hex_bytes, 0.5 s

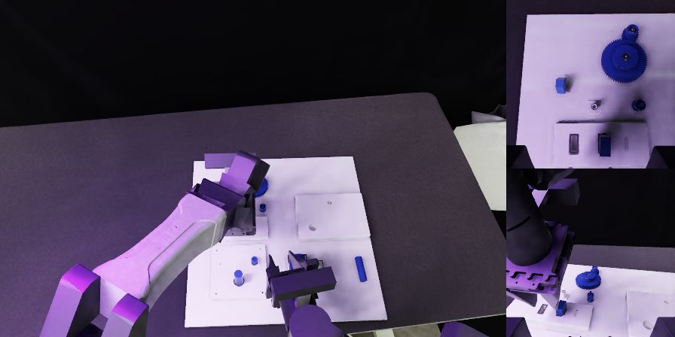R 48 725 297, -21 9 97, 98 1 21, 35. L -42 757 374, -2 86 51, 100 1 3, 35. Camera 814, 0 82 57, 100 0 0

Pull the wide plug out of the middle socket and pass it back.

80080080080080080087980B8057EF7FF807800871
